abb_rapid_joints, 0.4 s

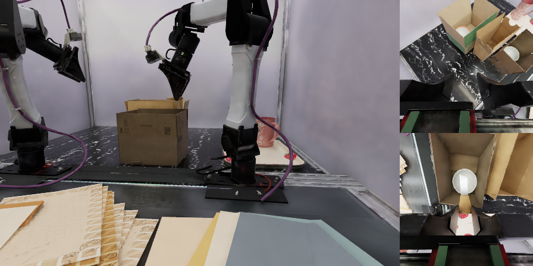R joints 41 85 90 -78 -22 -49, 189 -88 221, -3 45 -89, 100 7 0, 32. L joints 27 67 76 -66 54 49, 266 308 285, 67 -57 -48, -65 -76 1, 61. Camera -557 -257 250, 97 12 -20, 12 -99 0
T_ROB_R: MoveAbsJ [41.0,85.1,90.0,-78.3,-21.5,-49.4], vmax, fine, tool0;
T_ROB_R: g_MoveTo 32.0;
T_ROB_L: MoveAbsJ [27.5,66.6,76.3,-65.8,54.3,49.3], vmax, fine, tool0;
T_ROB_L: g_MoveTo 60.5;

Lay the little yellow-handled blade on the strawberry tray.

T_ROB_R: MoveAbsJ [29.5,77.0,82.6,-83.4,-25.0,-61.5], vmax, fine, tool0;
T_ROB_R: g_MoveTo 0.0;
T_ROB_L: g_MoveTo 61.2;
